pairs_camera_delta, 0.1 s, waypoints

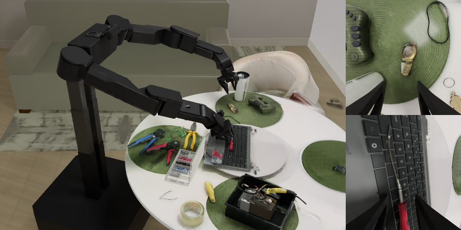R 281 109 1920, 64 54 55, 76 -33 -55, 39. L 326 -139 2198, 29 88 37, -87 41 -28, 46. Camera 1244, 0 -83 -56

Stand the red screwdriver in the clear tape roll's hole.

R: position x=+2 y=+6 z=+4 rotation rx=-0.2 ry=+0.8 rz=-0.8 grip=+1 | L: position x=+0 y=+1 z=+0 rotation rx=-0.2 ry=+0.3 rz=-0.3 grip=+2
